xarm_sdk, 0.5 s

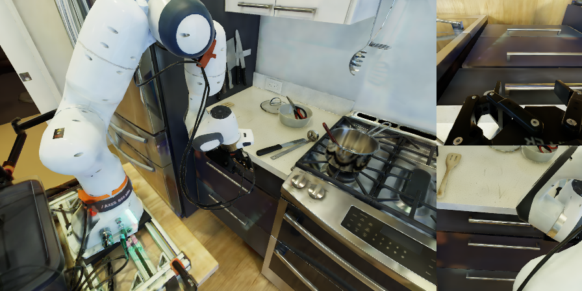R 492 -101 -27, 35 0 -94, 2 100 1, 87. Camera -77 -525 638, 56 55 -62, 69 -72 -1
arm.set_servo_cartesian([491.6, -101.2, -27.5, 179.6, 20.4, 178.8])
arm.set_gripper_position(843)

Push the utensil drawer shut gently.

finish()
